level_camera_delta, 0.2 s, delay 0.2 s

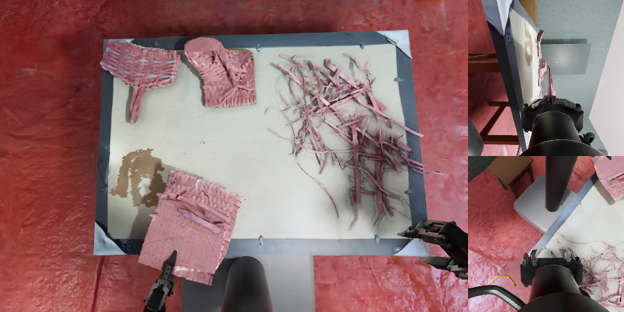R 329 547 -116, -20 97 -16, -65 -1 76, 60. L -164 616 -150, 33 1 95, 0 -100 1, 4. Camera 698, -5 99 12, 100 5 0

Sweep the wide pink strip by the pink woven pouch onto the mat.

R502500497499500500501 L554483594502527500496
